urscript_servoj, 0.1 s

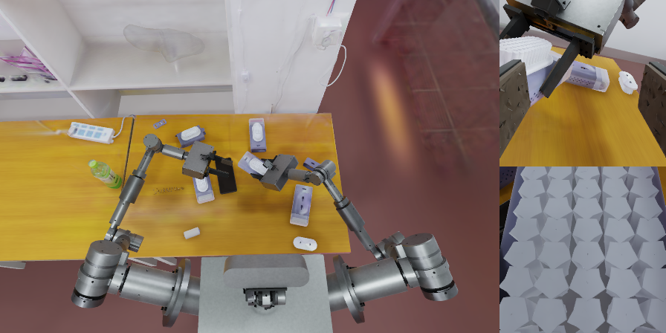R joints 117 -98 -101 -97 38 65 -18, 456 -14 116, 43 65 -63, 82 -57 -2, 74. L joints 56 94 -87 -75 -102 85 62, 425 116 191, -27 -95 -16, -93 22 29, 56. Camera -50 25 1248, 41 0 -91, -2 -100 -1
servoj([2.0487, -1.7188, -1.7635, -1.6997, 0.6699, 1.1324, -0.3217]) # right
rq_move(12) # right
servoj([0.9792, 1.6321, -1.5099, -1.3030, -1.7842, 1.4823, 1.0801]) # left
rq_move(73) # left

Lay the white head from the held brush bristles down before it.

servoj([2.0566, -1.6688, -1.8001, -1.6962, 0.8753, 1.1552, -0.5139]) # right
rq_move(77) # right
servoj([0.9515, 1.6495, -1.5355, -1.2638, -1.7808, 1.5151, 1.3222]) # left
rq_move(76) # left
